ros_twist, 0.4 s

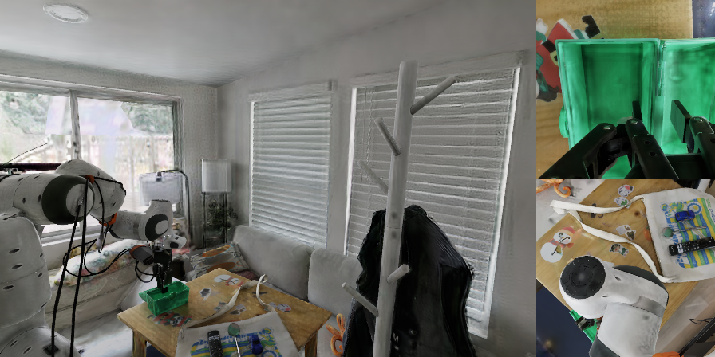R 415 285 55, -1 0 -100, 0 100 0, 32. Camera -36 -735 621, 70 71 -13, 71 -70 2

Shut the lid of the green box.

twist: {linear: {x: 0.000, y: 0.000, z: 0.000}, angular: {x: 0.00, y: 0.00, z: -0.01}}
gripper: {position: 0.032}
